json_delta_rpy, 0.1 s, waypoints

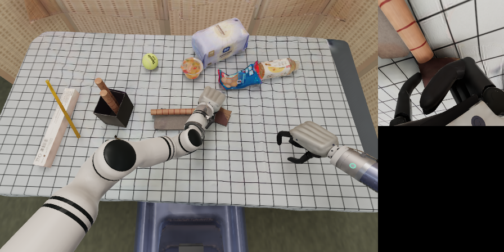R 302 -293 120, -22 46 -86, 90 43 0, 45, tips -9 87 125, -20 125 145, -22 77 84, -37 81 73, -51 82 59. L 481 -91 20, -11 -27 -96, 93 -36 -1, 72, tips -1 77 137, 14 141 149, 16 79 82, 31 83 70, 47 86 60. Camera 142 7 739, 36 1 -93, 1 -100 -1

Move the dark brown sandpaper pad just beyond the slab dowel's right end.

{"right": {"position": {"x": -0.1, "y": -0.6, "z": -0.8}, "grip": 0.50, "thumb": {"thumb_x": 0.2, "thumb_y": 0.9, "thumb_z": -1.1}, "index": {"index_x": -0.1, "index_y": -1.5, "index_z": -0.3}}, "left": {"position": {"x": -2.0, "y": -1.8, "z": -3.1}, "rotation": {"roll": 0.0, "pitch": 0.3, "yaw": -0.1}, "grip": 0.89, "thumb": {"thumb_x": 0.4, "thumb_y": -5.1, "thumb_z": 3.0}, "index": {"index_x": -1.1, "index_y": 5.8, "index_z": -0.3}}}
